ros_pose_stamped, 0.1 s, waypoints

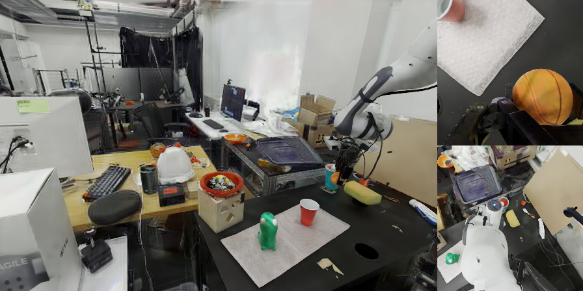R 534 -336 153, 11 12 -99, 54 -84 -4, 59. Camera 245 601 618, 72 -61 -35, -64 -77 1
pose: {position: {x: 0.5345, y: -0.3357, z: 0.1530}, orientation: {x: -0.956, y: -0.281, z: -0.067, w: 0.041}}
gripper: {position: 0.0588}

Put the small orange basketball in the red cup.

pose: {position: {x: 0.5483, y: -0.2177, z: 0.1805}, orientation: {x: -0.913, y: -0.401, z: -0.045, w: 0.064}}
gripper: {position: 0.0185}
